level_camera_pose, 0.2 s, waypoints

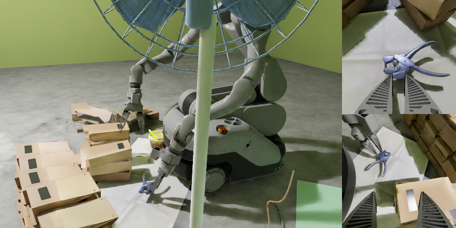R -216 669 1551, -7 90 -43, -98 -15 -15, 110. L -80 867 1311, -40 91 11, 37 5 93, 30. Camera 936, 0 34 94, 100 0 0
R446667638493590457402485485110 L480717578460591511537505593030

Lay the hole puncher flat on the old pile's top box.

R453652620507573432401499490112 L480717578460591511537505593019
